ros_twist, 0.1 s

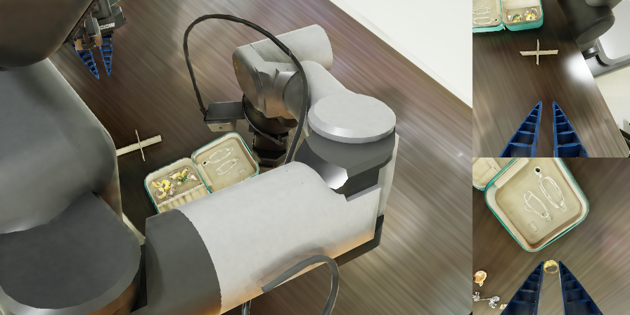R 372 -34 52, 0 0 -100, 71 71 0, 20. L 224 269 104, -18 -47 -86, -94 34 0, 15. Camera 32 -357 955, 28 35 -89, 78 -62 0

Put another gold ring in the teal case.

right_twist: {linear: {x: -0.076, y: 0.031, z: 0.037}, angular: {x: 0.00, y: -0.01, z: -0.52}}
right_gripper: {position: 0.014}
left_twist: {linear: {x: 0.000, y: 0.000, z: 0.000}, angular: {x: 0.00, y: 0.00, z: 0.00}}
left_gripper: {position: 0.016}
